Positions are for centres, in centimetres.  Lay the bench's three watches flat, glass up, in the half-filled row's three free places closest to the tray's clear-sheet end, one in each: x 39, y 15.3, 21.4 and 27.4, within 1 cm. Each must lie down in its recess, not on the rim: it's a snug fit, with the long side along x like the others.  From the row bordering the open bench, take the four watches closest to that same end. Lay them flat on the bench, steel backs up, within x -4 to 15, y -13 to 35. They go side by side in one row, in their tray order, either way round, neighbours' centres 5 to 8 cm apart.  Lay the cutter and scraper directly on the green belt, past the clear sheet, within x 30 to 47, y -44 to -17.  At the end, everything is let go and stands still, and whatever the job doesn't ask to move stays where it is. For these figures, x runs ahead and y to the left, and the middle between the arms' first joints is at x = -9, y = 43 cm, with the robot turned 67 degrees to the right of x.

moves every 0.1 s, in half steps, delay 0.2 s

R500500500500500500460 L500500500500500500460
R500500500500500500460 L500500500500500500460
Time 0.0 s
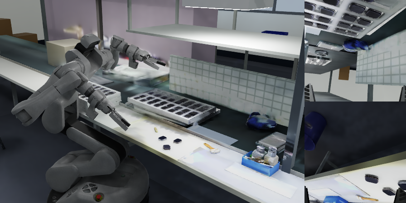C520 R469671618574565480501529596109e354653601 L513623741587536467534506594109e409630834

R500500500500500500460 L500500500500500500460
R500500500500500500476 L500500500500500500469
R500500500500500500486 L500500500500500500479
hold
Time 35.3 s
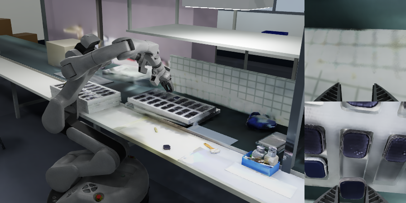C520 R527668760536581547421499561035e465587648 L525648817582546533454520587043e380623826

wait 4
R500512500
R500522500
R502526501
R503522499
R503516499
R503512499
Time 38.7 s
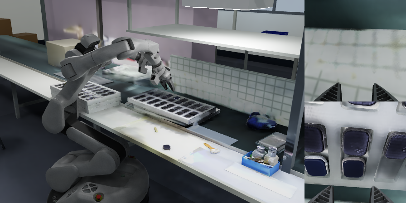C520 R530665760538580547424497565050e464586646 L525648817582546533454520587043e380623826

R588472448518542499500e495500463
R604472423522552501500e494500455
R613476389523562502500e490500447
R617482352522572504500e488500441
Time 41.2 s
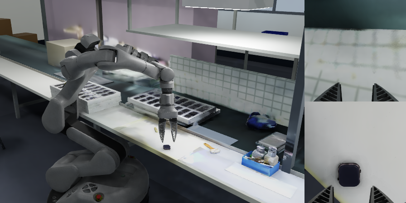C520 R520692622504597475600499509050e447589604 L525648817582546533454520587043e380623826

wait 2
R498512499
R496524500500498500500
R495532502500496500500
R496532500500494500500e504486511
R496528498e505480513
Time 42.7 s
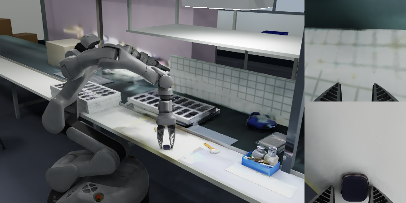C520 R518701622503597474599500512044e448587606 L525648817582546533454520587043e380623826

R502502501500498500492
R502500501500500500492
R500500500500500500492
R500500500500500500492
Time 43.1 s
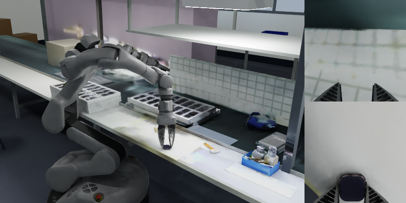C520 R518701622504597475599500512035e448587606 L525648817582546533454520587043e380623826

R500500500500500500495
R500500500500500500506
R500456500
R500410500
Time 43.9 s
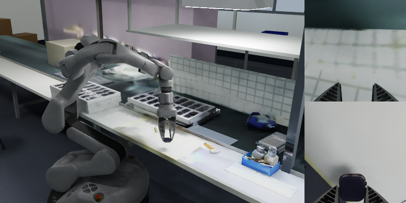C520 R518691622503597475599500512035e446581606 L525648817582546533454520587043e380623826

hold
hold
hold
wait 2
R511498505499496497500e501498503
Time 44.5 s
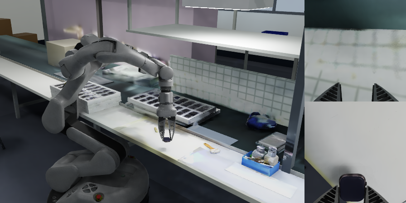C520 R518690622503597474599500512035e446580607 L525648817582546533454520587043e380623826

R540488519499486493500e507496510
R577474542497470483500e513494519
R615460571494456475500e520492529
R632448605493444472500e525490540
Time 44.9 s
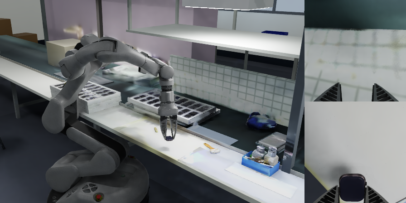C520 R530686629516595475596491527035e448579611 L525648817582546533454520587043e380623826

R640436644494432471500e529488551
R630428686493422468500e530488558
R608424722490416469500e531488565
R574428748488410473500e530490573
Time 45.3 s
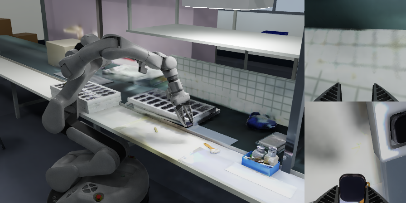C520 R555674656544589484572476565035e453577619 L525648817582546533454520587043e380623826

R533438767489408475500e526492576
R487452770487408481500e524494577
R446468759484408486500e519498582
R410490736483412490500e516500580
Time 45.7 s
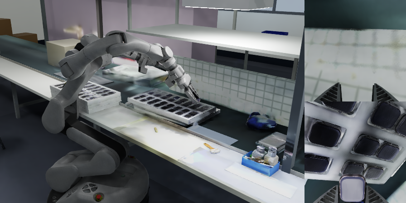C520 R564659710561578514512473596035e458575634 L525648817582546533454520587043e380623826

R387508701479418493500e510502578
R374522667478426496500e507504576
R374530629477434498500e503506570
R381534595478444501500e500506562
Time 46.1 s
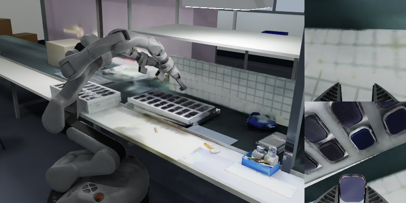C520 R542659754549579538453487587035e461575649 L525648817582546533454520587043e380623826

R396534567479454501500e498506552
R418530544482464501500e498506543
R440524525487474500500e497504530
R465514513493484501500e499502517
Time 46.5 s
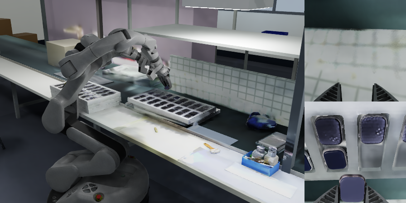C520 R521665769534585541426497567035e461576660 L525648817582546533454520587043e380623826

R489504506498494499500e499502506
hold
hold
R504498500
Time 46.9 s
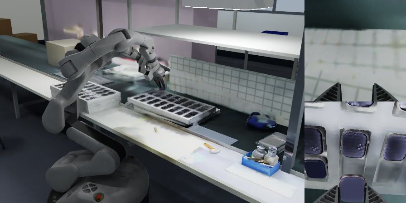C520 R516667771531586541422499562035e460577663 L525648817582546533454520587043e380623826

R504498500
hold
hold
hold
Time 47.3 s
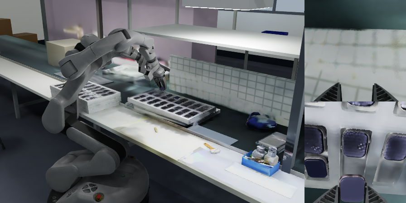C520 R516667771531586541422499562035e461577663 L525648817582546533454520587043e380623826

hold
R500512500
R502524501
R501530498
R498528499
R498524499e512532499
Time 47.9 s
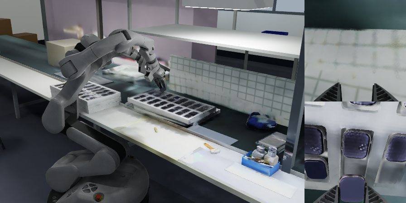C520 R517670771532585541422499562035e462579662 L525648817582546533454520587043e380623826

R499518497e512532497
R495518497
R496514498
R496510498497498501514
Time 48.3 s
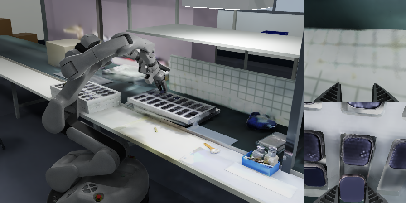C520 R517673771532585541422499562035e463583662 L525648817582546533454520587043e380623826

R499506497497498501514
R499504497499500502509e503510499
R499504497e503508497
R499504497
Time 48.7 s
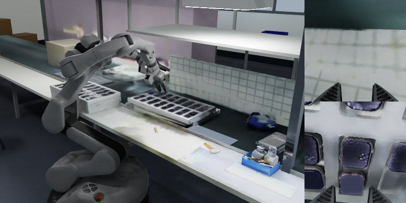C520 R517674771532586541421500562046e463583662 L525648817582546533454520587043e380623826

R500502496
hold
R501472498
R500442500
R499454502
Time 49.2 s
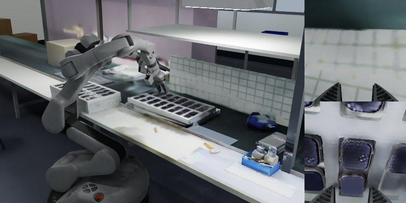C520 R517671771531586540421499562047e463583662 L525648817582546533454520587043e380623826

R500482500
R497496501
R497496503
R497496503
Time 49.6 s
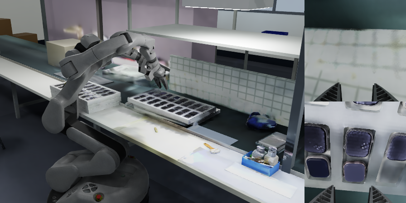C520 R517667771531586540421500562047e462581662 L525648817582546533454520587043e380623826

R497498503
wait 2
R507498499501500498500e500498496
R535494487504502495500e501496483
R575488471509506491500e502494468
R611478450511508485500e502492453
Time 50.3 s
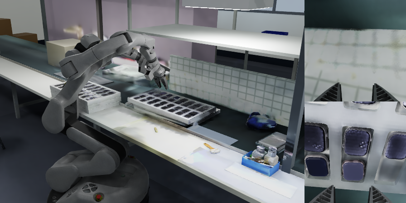C520 R519666770532585542422499562047e462580660 L525648817582546533454520587043e380623826

R631468431514508480500e501490436
R642460412515506476500e496488423
R643454392515502476500e491488414
R633452374515498476500e484490407
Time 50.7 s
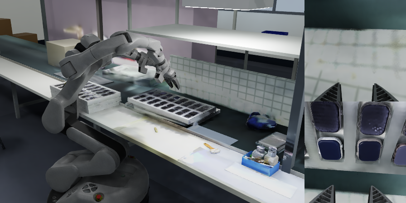C520 R544661757544576547425502566047e462579649 L525648817582546533454520587043e380623826

R612456358514492475500e476490399
R578466347510486478500e467494394
R538480341507480481500e458498395
R497498340504474486500e450500395
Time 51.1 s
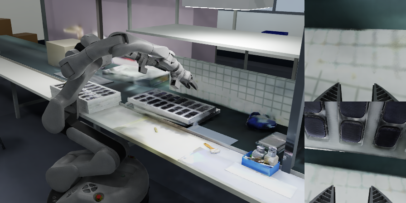C520 R566655728552564557421509561047e457577629 L525648817582546533454520587043e380623826

R455516345502470492500e443504401
R419534352499468497500e437508407
R383548362499466502500e434512414
R359556377499466506500e432516424
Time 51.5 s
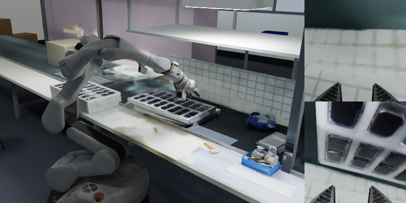C520 R557660696541562567411513543047e446578610 L525648817582546533454520587043e380623826

R344556394499466511500e434518434
R342554409501468512500e439518445
R350548424503472512500e445518457
R369536446504476511500e455516468
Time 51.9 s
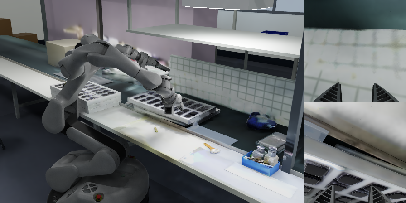C520 R525673672518565574402506519047e434581596 L525648817582546533454520587043e380623826

R400526463501480507500e466512478
R439514478500488504500e480506486
R476506491e491502496
R490504498
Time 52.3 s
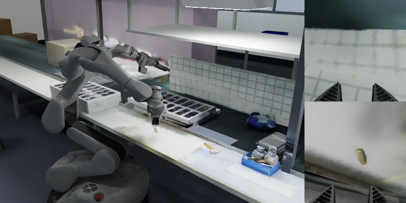C520 R505678663504565576400500506047e427583590 L525648817582546533454520587043e380623826

R494504499
R494504499
R494504499
R495504497
hold
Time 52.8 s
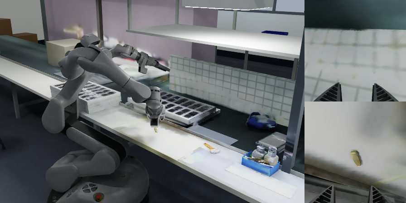C520 R504679663504565576400499506047e426584590 L525648817582546533454520587043e380623826

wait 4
R501522521e507514499
R501566564502504501500e519540498
R496598595501506503500e526560497
R487586580e521554499
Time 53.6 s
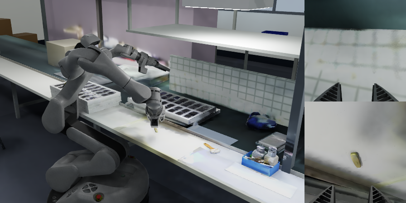C520 R505686671506565576400501506047e428588590 L525648817582546533454520587043e380623826

R487544538e510528498
R493516510
hold
hold
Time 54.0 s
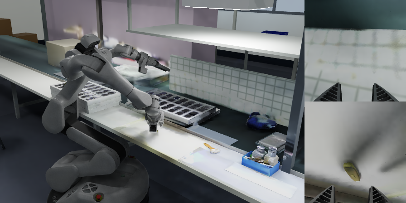C520 R503694679505565576400499507047e430594590 L525648817582546533454520587043e380623826

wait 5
R501512498501502498495
R499522497501504498495
R496526498500504500492
R496520498500502500494
R496516500
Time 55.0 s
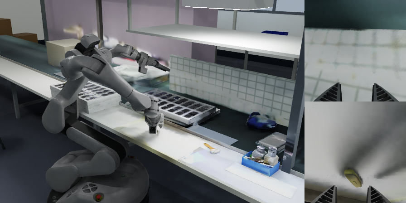C520 R504698678508565576400500510037e430595589 L525648817582546533454520587043e380623826

R497510501
R500508500
R501504498500500500495
R501500498500500500495
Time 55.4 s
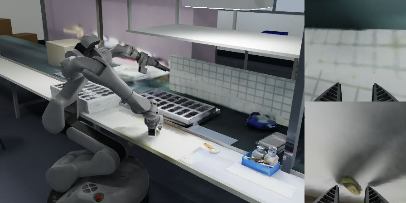C520 R503700678508565576400500510036e431596589 L525648817582546533454520587043e380623826

R501500498500500500492
R501500498500500500492
R500500500500500500492
R500498500502500501492
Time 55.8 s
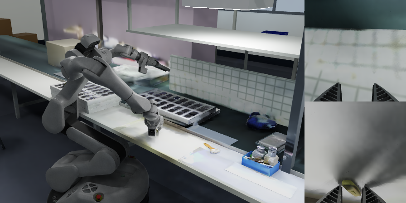C520 R504700678508565576401500510023e431597589 L525648817582546533454520587043e380623826

R500498500502500501492
R500500500500500500493
R500500500500500500494
R500500500500500500495
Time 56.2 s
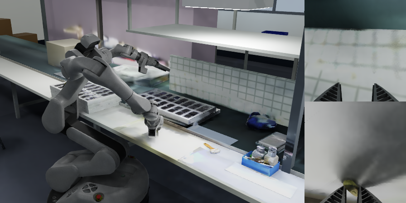C520 R504700678507565576400500510015e431597589 L525648817582546533454520587043e380623826

R500500500500500500495
R515454507500500500506
R528410511
R538386513
R537386511
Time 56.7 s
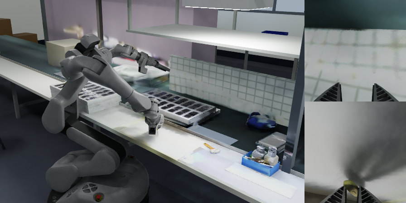C520 R506692679507564576401499510015e431593590 L525648817582546533454520587043e380623826

R536386512
R537388511
R524434505
R510478498
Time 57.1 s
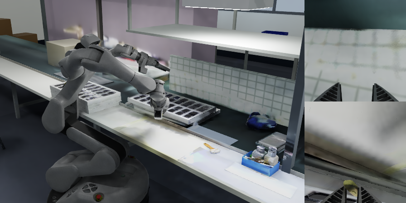C520 R513669682507564577400499510015e431584592 L525648817582546533454520587043e380623826

R501496498
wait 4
R516500499500504500500e505502503
R560504495499512497500e518508508
R618512493497526492500e538518518
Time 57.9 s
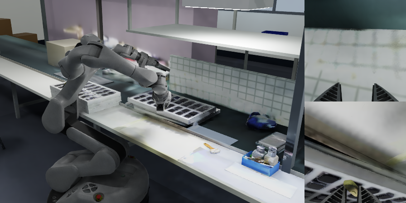C520 R515666682508565576401500511015e432582594 L525648817582546533454520587043e380623826

R664518488496538489500e552528526
R695518483497546488500e565540537
R716520477498552486500e573554547
R718522471500556487500e576566555
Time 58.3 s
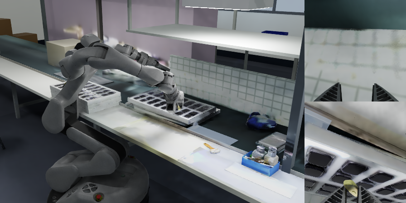C520 R548666680533564570407509536015e441587600 L525648817582546533454520587043e380623826

R705528467504560491500e573576565
R679538462506562496500e566584571
R647552458509560500500e558588575
R609570456511558505500e546588577
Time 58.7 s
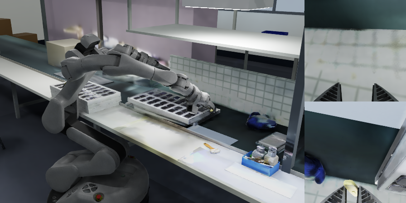C520 R593666672566557549433515572015e454600611 L525648817582546533454520587043e380623826

R574582459513554510500e536584574
R539592463513548515500e525574569
R516590470508538515500e516562560
R500578480507528514500e509548546
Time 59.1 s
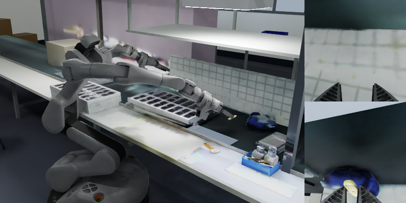C520 R611678662578557525467505594015e462614625 L525648817582546533454520587043e380623826

R495552491505516509500e503530528
R496526500503506503500e500514509
R496510500
R498506499
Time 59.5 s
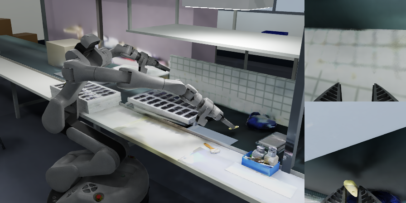C520 R612688659577562517479500598015e464621632 L525648817582546533454520587043e380623826

hold
hold
hold
hold
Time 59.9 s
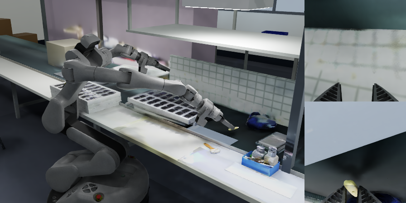C520 R611689659577562516480500598015e464622632 L525648817582546533454520587043e380623826

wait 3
R500508500
R500518500
R500522500
R498522499
